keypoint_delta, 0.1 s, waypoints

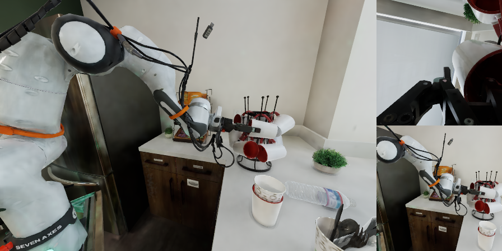R 307 185 539, 96 17 -23, 21 16 97, 33. Camera 446, -1 26 96, 100 5 0

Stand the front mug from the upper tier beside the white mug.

R499498500507506531493496468
